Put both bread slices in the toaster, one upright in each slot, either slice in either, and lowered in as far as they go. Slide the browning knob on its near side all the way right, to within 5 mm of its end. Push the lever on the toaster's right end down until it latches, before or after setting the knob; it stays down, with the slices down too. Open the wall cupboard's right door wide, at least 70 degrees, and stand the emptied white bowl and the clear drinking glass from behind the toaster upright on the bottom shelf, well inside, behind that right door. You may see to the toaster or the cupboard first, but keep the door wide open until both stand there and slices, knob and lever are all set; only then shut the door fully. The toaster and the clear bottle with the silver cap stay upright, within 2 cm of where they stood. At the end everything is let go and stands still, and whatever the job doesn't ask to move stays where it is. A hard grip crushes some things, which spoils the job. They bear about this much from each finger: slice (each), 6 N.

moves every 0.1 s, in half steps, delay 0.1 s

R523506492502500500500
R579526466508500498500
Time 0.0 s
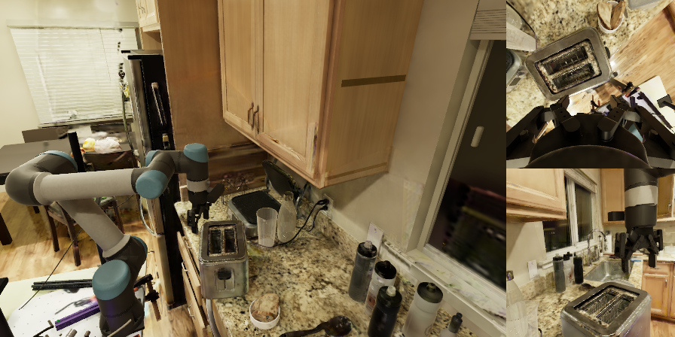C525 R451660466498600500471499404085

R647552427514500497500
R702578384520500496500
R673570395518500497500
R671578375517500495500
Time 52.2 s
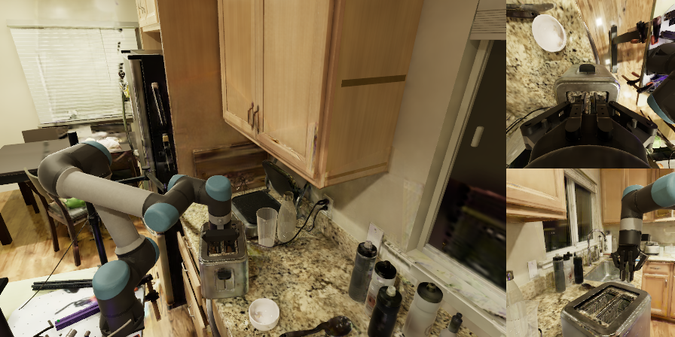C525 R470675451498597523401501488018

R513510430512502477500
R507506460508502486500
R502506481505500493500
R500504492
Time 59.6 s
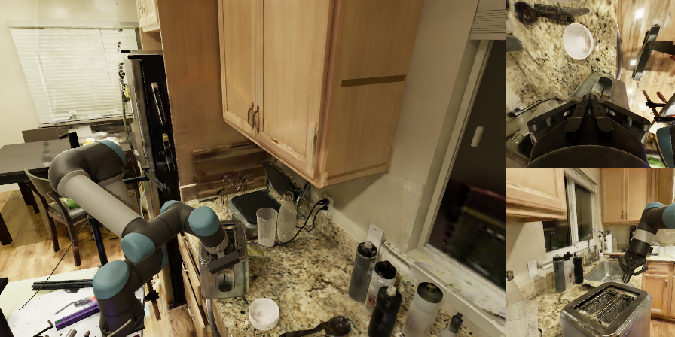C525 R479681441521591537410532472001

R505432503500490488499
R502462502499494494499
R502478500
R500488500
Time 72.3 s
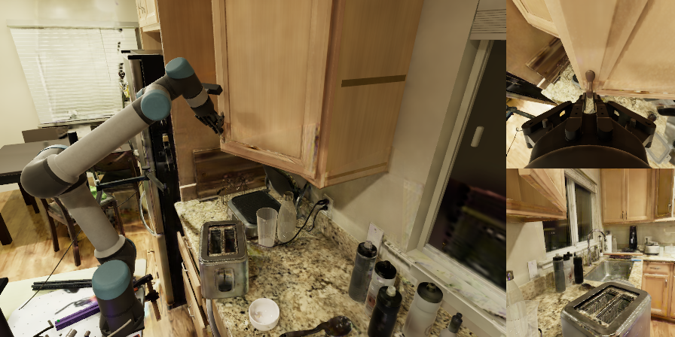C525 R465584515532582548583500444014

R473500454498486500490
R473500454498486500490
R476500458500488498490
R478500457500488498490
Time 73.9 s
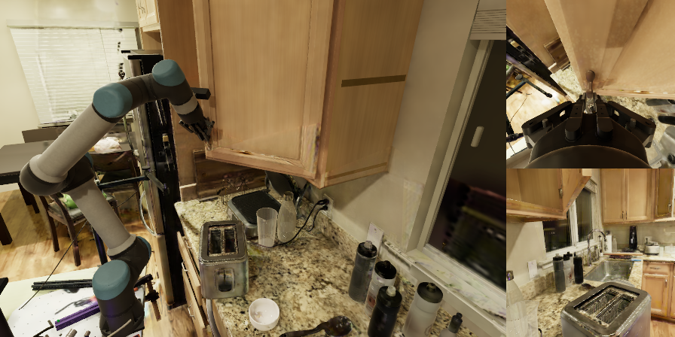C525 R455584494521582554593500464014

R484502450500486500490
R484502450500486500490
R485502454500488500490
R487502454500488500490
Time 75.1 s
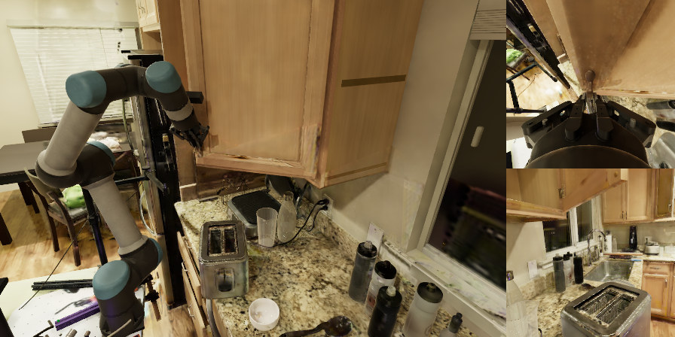C525 R451584477512582556598499480014

R493502454498488502490
R495502452498486502490
R494502450498486502490
R496502450500486500490
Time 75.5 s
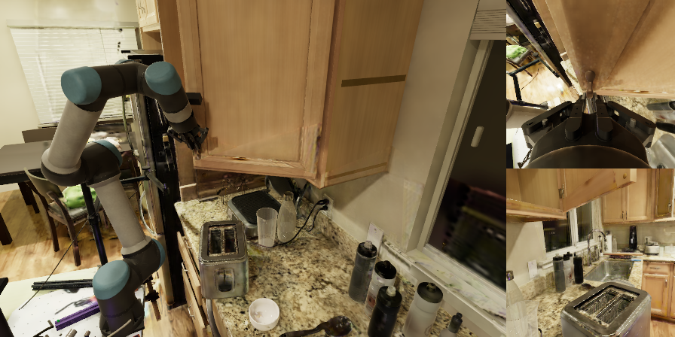C525 R450584472509582557599499485014

R496502450500486500490
R496502450500486500490
R497502454500486500490
R499502453500486502490
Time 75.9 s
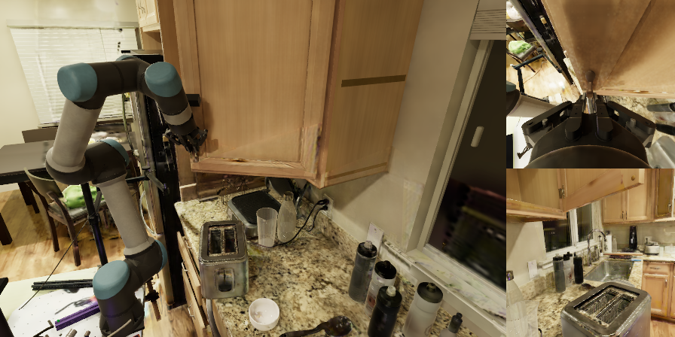C525 R450584466506582557600499491014

R499502453500486502490
R501502451500486502490
R501502451500486502490
R502502449500486500490
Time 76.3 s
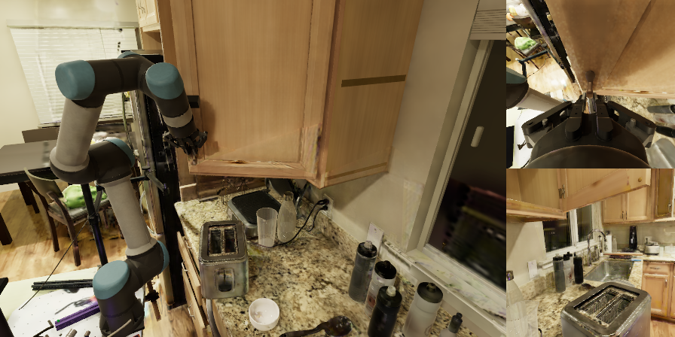C525 R450584461502582557600499497014

R502502449500486500490
R502502449500486500490
R501502453500488500490
R503502455500488502490
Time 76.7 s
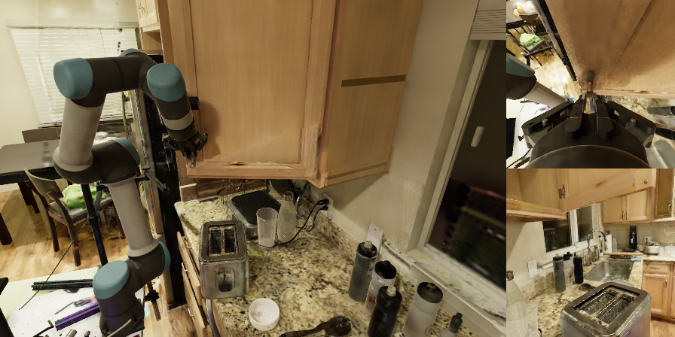C525 R450584455499582557600499503014

R505502454500486502490
R505502452500486502490
R507502452500486502490
R507502450500486500490
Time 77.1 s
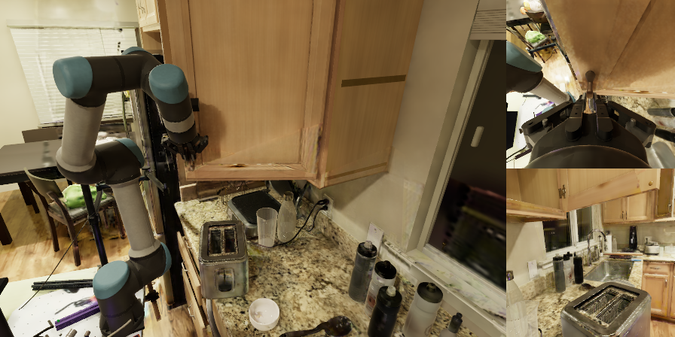C525 R450584449496582557600499508014

R509502449500486500490
R509502449500486500490
R507502454500486502490
R510502455500486502490
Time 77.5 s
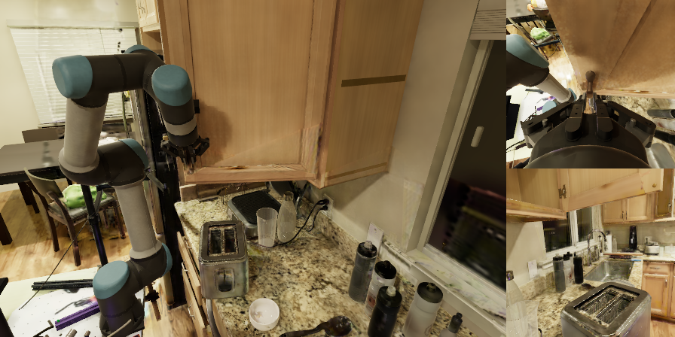C525 R451584443493582556599499514014

R510502455500486502490
R511502453500486502490
R513502453502486500490
R513502451502486500490
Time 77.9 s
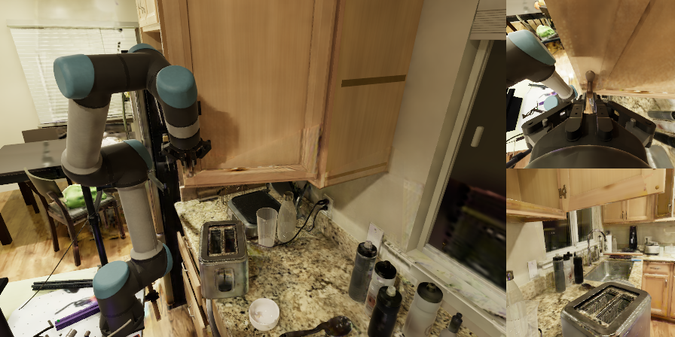C525 R452584438489582556598500520014

R513502451502486500490
R513502453500486500490
R514502457500488500490
R512502459500488502490
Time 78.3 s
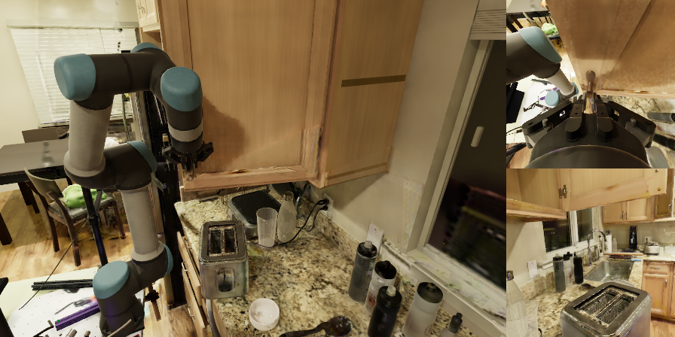C525 R454584432486582555597499525014

R513502463500490502490
R514502465500490502490
R512502467500490502490
R511502471500490500490
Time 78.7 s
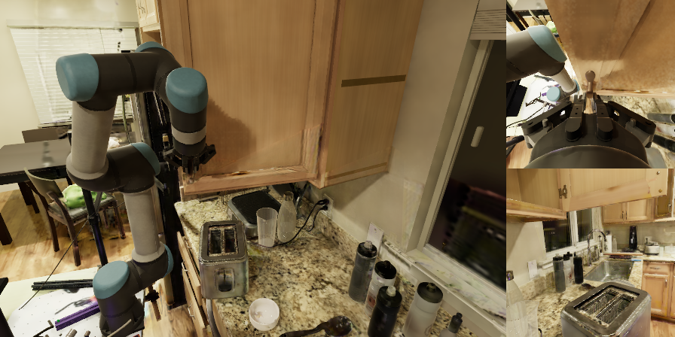C525 R455584428484582555596499530014

R511502473500492500490
R510502476500492500490
R510502478500494500490
R508502480
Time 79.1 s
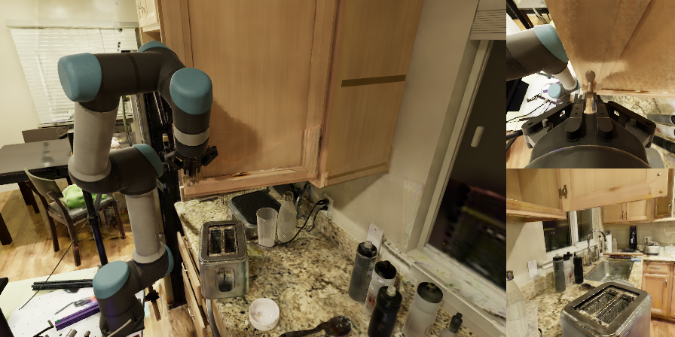C525 R457584425482582554594499533014

R509502482502494502490
R507502484
R508502486
R506502487500496502490
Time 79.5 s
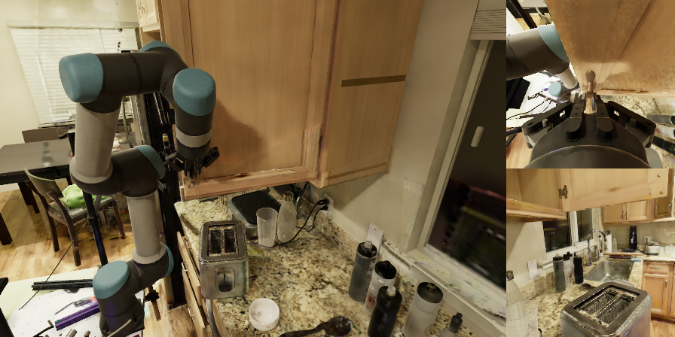C525 R458584423481582554594499535014

R506502489
R504502489
R504502491500496500490
R504502491
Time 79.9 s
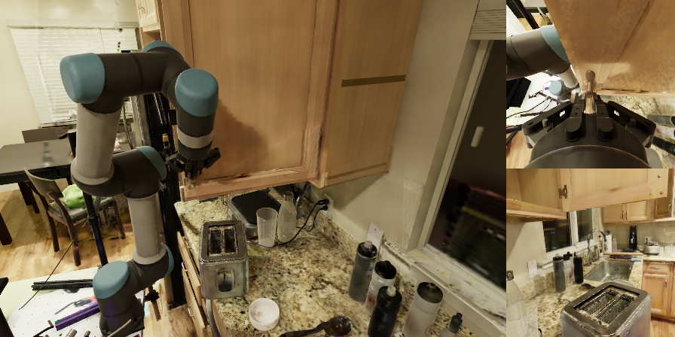C525 R458584421480582553593500536014

R504502491
R504502491
R504502491
R504502491500498502490
